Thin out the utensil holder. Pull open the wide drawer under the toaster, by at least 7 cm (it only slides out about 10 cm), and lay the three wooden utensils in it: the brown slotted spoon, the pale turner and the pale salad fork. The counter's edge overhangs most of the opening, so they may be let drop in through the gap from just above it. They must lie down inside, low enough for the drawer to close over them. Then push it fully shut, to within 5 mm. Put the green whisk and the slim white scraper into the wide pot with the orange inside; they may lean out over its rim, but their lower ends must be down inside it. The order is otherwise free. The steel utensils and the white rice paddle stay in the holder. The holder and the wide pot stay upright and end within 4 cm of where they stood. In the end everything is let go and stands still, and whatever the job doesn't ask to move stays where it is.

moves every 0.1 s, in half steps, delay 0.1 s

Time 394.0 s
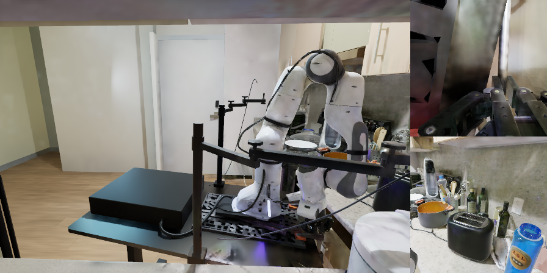C513 R622655441528595512596472497011e610484451

R448504516503500517490
R449504514504500516490
R449504514504500516490
R449504514504500516490
R449504514504500516490
R475502509503498508490
R501500501503498500490
R501500501503498500514
R501498501503498500508
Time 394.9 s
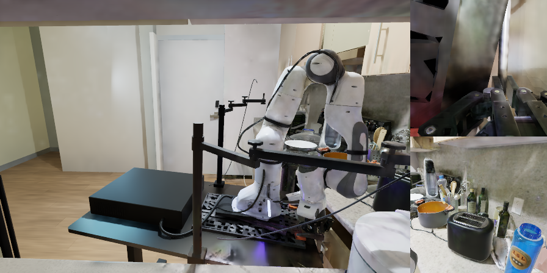C513 R621655441528595512596473497011e609484451

R504474501503498500508
R500448503
R507426501500502503500
R513404499494504503500
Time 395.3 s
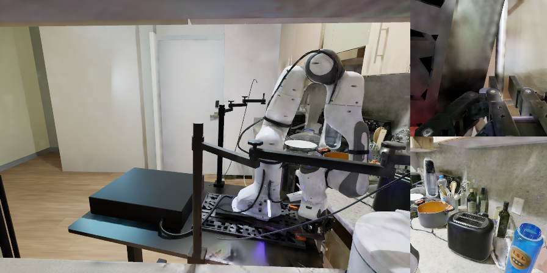C513 R622654441527595514596473498019e608483452

R537384488479510504500
R555370481465514507500
R572366493463512500500
R595366507466510489500
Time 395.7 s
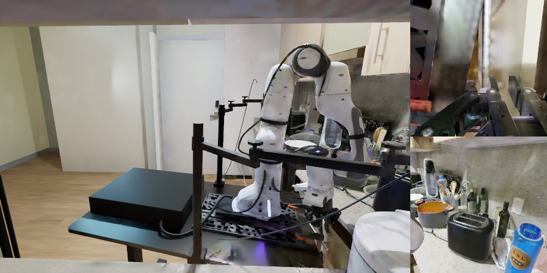C513 R626643439521598505598479497019e597478460

R615382529483498475500
R623402543497490469500
R619426559515480470505
R611444570528474474505
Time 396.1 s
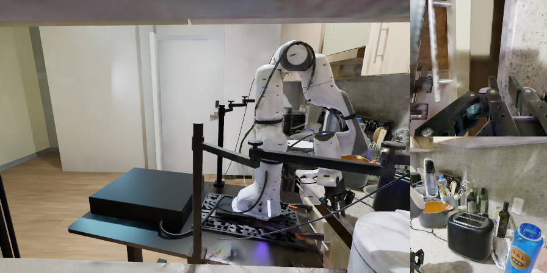C513 R644628444531595500595469502020e584474468

R588456587535466484505
R564460600540462491500
R540452616535454504505
R523442627530448513500
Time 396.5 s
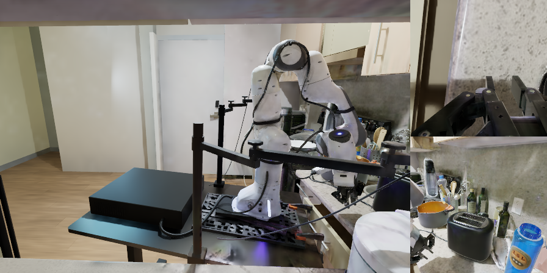C513 R659624457536591523591461514027e578473467

R518424639517440523505
R518410644503436528500
R529396641482438533500
R539390637466444534500
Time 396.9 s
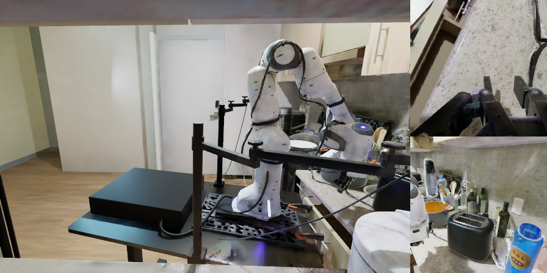C513 R661615478513590541586469541032e573473468

R556386628446454526505
R569384618434462516505
R580388613424470498506
R588392610421476483500
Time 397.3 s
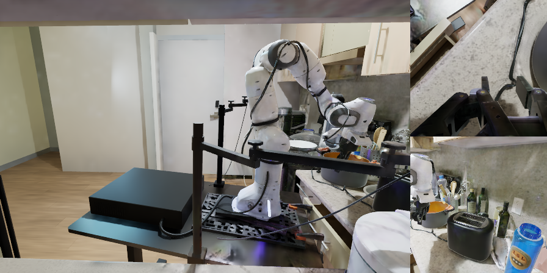C513 R668599498492598518572493569037e571473474

R593402608425480465505
R594408610432482452500
R593414608443482438500
R588414607454480430500
